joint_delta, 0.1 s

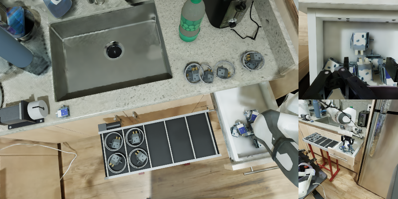R joints -22 29 -2 -114 -7 133 -30, 511 -242 -34, -19 -2 -98, -18 98 1, 64. Camera 444 181 850, 26 5 -97, -4 -100 -6

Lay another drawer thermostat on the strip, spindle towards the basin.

R495537498481494567501499
